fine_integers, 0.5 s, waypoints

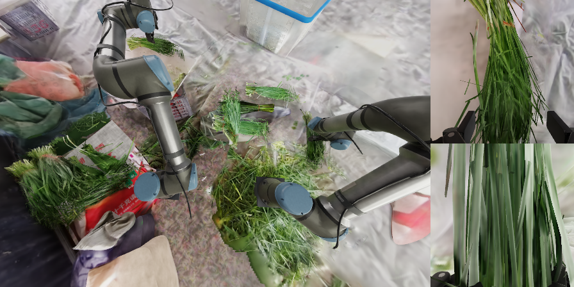R 385 -719 28, -1 0 -100, 5 -100 0, 67. L 929 481 387, 37 25 -90, 92 -21 32, 87. Camera 51 9 946, 28 4 -96, 7 -100 -2
38490,-71899,2836,-31363,-839,116,6673,92917,48086,38690,23011,19442,6997,8720

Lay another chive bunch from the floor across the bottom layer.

38755,-71439,8260,-31398,-987,38,2557,92924,48069,38665,23005,19445,6989,8726
